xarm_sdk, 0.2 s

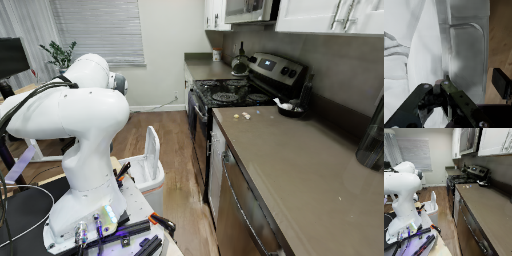R 58 529 -361, -15 -2 -99, -95 29 14, 53. Camera -24 -484 458, 54 69 -47, 79 -62 0
arm.set_servo_cartesian([58.4, 529.0, -360.7, 172.0, -3.7, -106.5])
arm.set_gripper_position(514)

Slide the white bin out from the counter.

arm.set_servo_cartesian([62.0, 527.5, -360.7, 172.2, -3.8, -106.6])
arm.set_gripper_position(516)
